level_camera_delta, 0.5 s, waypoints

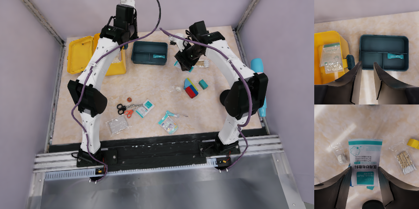R 135 703 469, -40 87 29, 58 -1 81, 54. L -133 621 600, 3 57 82, 100 -1 -3, 23. Camera 840, -1 94 34, 100 2 0

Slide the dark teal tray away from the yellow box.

R515517519499503501460 L566573510498502501499
